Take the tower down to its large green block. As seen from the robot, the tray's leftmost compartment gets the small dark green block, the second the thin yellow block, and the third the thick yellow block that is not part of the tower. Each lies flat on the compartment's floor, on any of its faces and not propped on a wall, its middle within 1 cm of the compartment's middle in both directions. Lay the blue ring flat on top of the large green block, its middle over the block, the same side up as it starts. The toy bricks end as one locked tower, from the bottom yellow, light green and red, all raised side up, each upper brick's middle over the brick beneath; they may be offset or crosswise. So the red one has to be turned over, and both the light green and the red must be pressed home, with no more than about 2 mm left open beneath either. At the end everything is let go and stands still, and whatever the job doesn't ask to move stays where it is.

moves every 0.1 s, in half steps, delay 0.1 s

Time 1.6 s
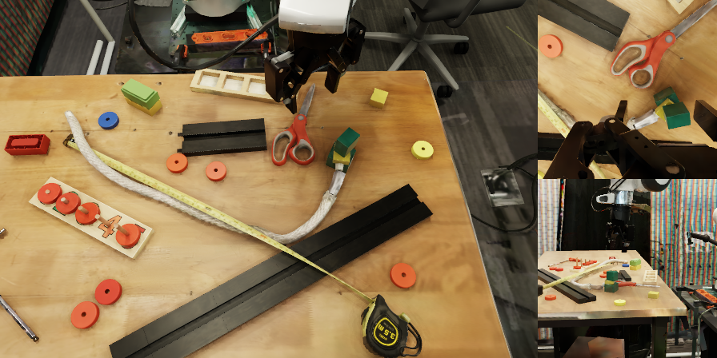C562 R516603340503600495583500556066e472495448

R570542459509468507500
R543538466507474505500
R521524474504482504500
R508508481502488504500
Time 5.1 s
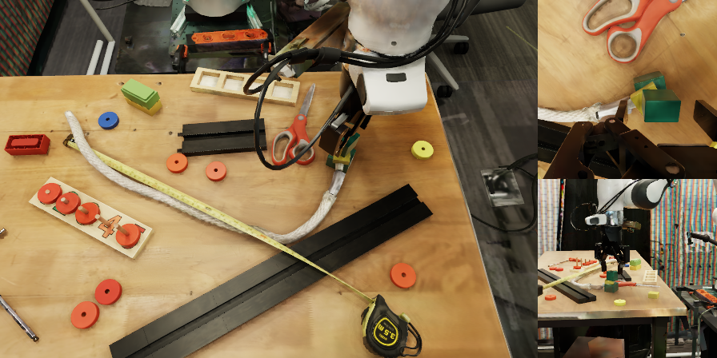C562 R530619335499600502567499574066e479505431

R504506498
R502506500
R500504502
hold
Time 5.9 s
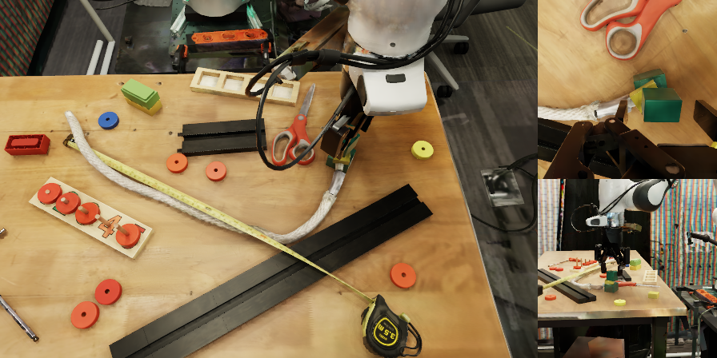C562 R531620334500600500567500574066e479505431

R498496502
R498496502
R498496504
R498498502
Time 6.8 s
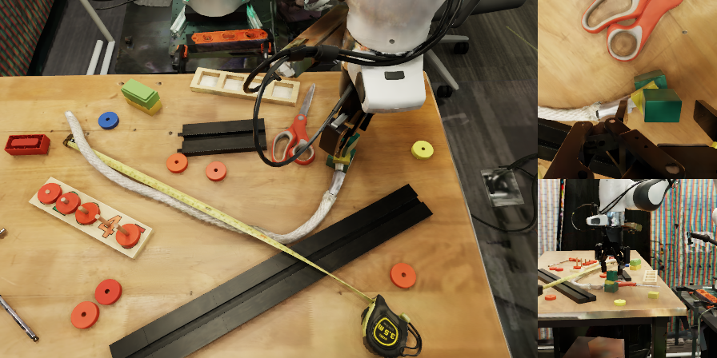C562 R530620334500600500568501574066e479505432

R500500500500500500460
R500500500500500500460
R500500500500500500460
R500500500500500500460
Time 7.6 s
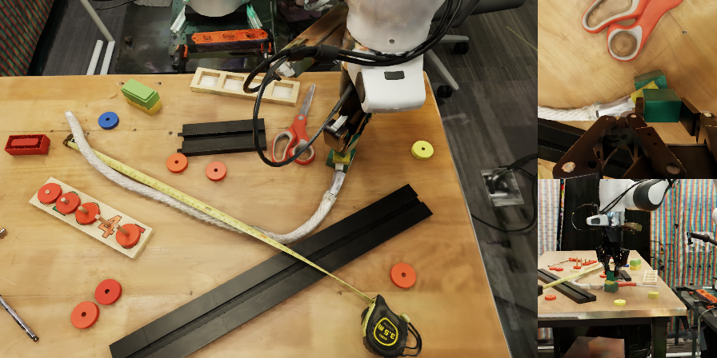C562 R530620334500600500568501574034e479505432

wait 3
R498490504500506500490
R497480506500512500490
R481476532502530500490
R464476558502546500490
R440482599502568500490
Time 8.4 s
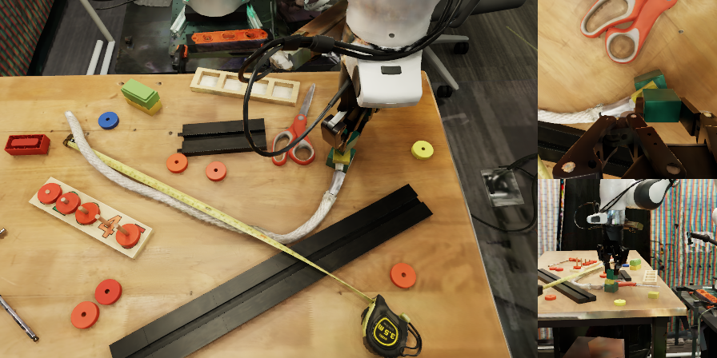C562 R529618335499600499574501567034e478503434

R425486630502582498490
R416492647500588496490
R413498656498590496490
R420504645498584496490
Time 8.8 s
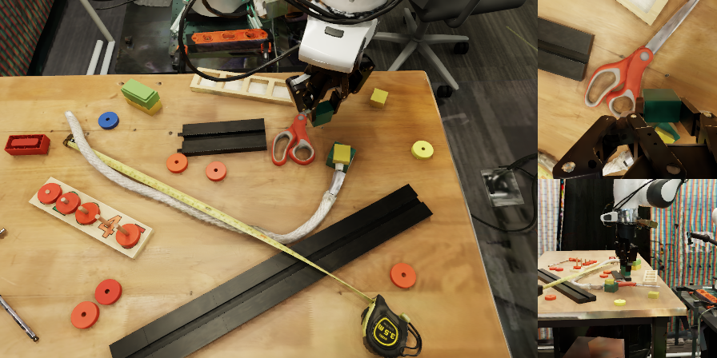C562 R519617350498600501594502534034e474496446

R429510632497578494490
R446518604497570494490
R460526582497562494490
R477528551498544496490
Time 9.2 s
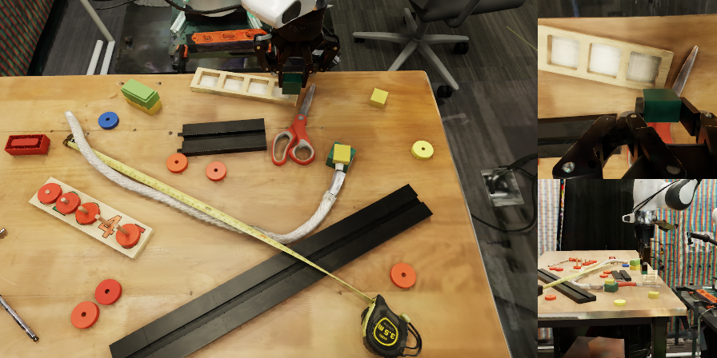C562 R508620368498600501600502496035e469491460

R491528527498530496490
R499518508500518496490
R504510500500510496490
R506502495500506496490
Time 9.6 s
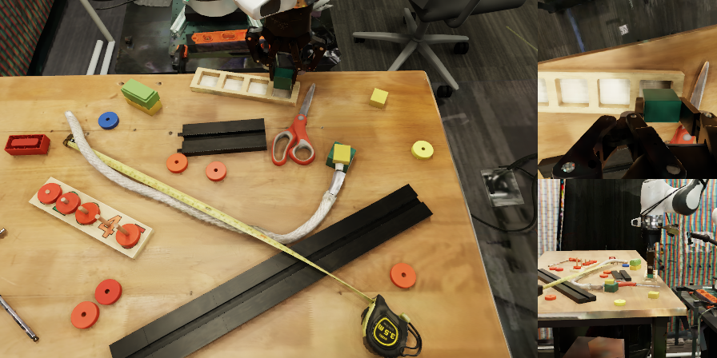C562 R505624374498600500598502481035e468490463

R505500493
R505500493
R505500493
R505502493
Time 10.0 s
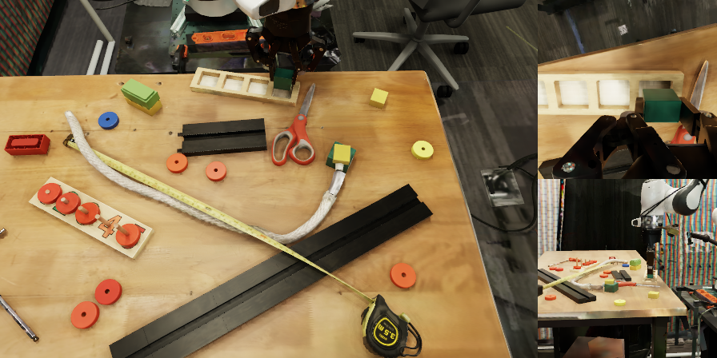C562 R505624373499600500598501480035e468490463

R504502496
R502502496
R502502498
hold
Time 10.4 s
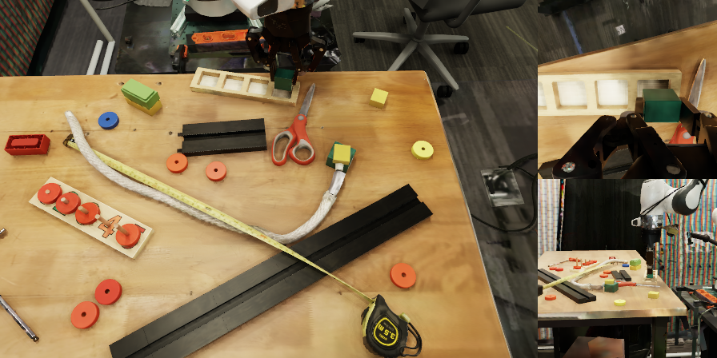C562 R505624373500600500598500478035e468490463

R502502498
R502502498
R502502498
R502502498
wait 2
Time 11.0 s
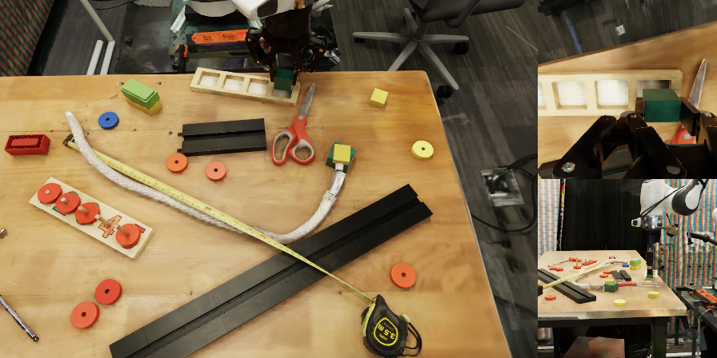C562 R505624373500600500598500479035e468490463

hold
hold
hold
hold
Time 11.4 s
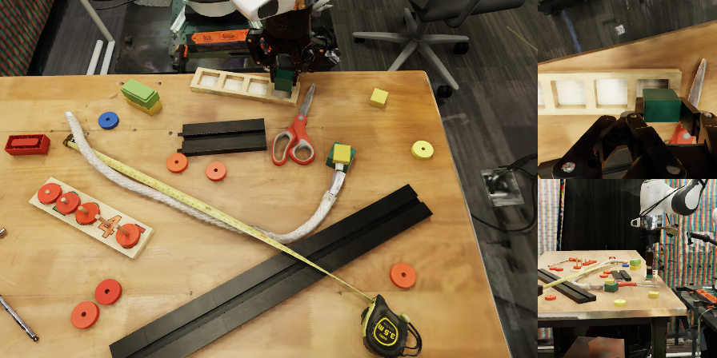C562 R506624373500600500598500479035e468490463

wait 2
R498502502
R496506502
R496512502
R496516504
R496518504
R498520502
R496522504
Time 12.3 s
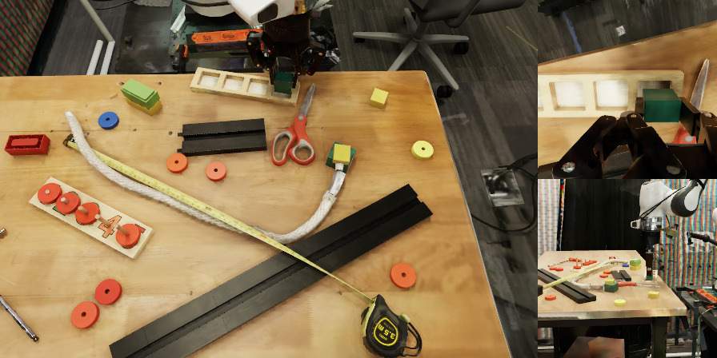C562 R505626373500600501598500479035e469491461

R496520504
R496516504
R496516504
R497516506
R497516506
R497516506
R497516506
R497516506
R497516506
R497506506
R497498506
R497488506
R497480506
R497480506
R497480506
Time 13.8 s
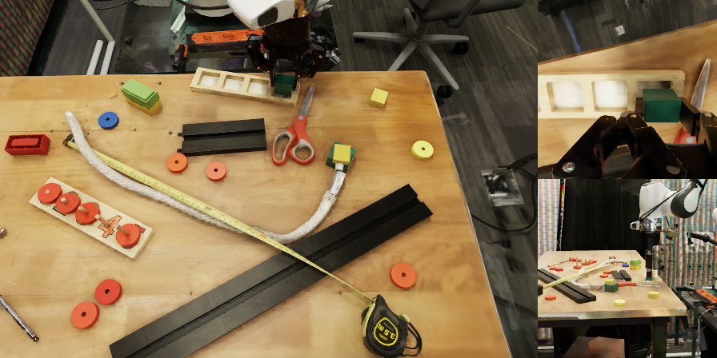C562 R505627372500600501598500479035e469491461

R495482509
R495486509
R495488511
R495492511
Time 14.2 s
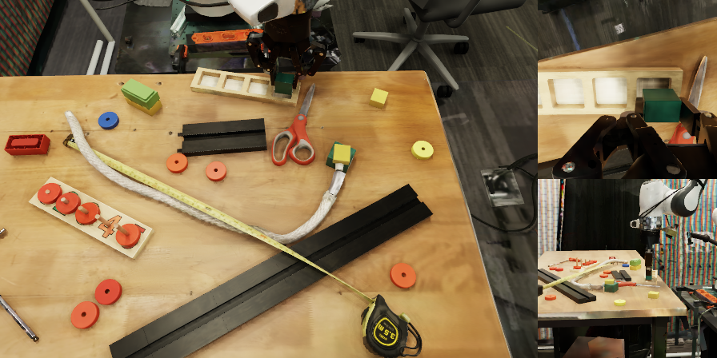C562 R506625372500600500598500479035e468491462

R497496508
R497500506
R499504506
R498504504
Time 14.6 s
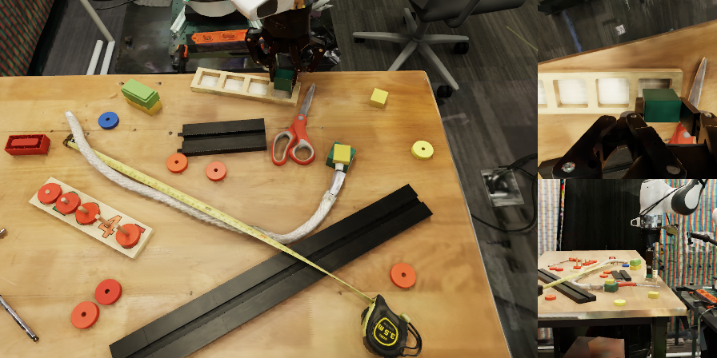C562 R505624373500600500598500479035e468490463

R500504502
hold
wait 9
R502502496
R503506494
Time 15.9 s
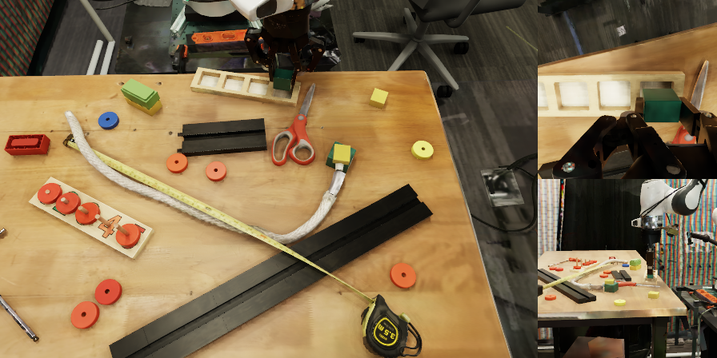C562 R505624374500600501598500479035e468490463

R502512496
R502518496
R500522498
R500528498
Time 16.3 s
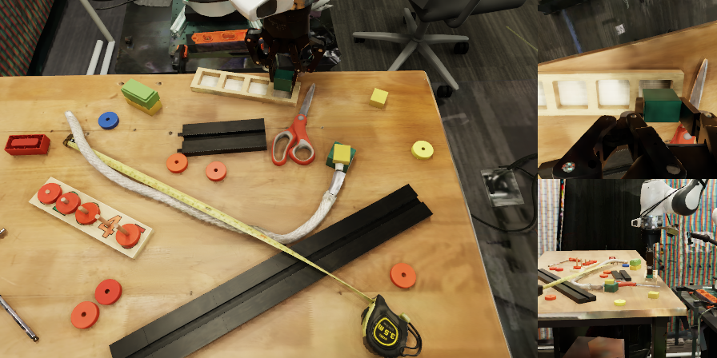C562 R505624373500600500598500479035e468490463

R500530498
R500530498
R500524498
R500518496
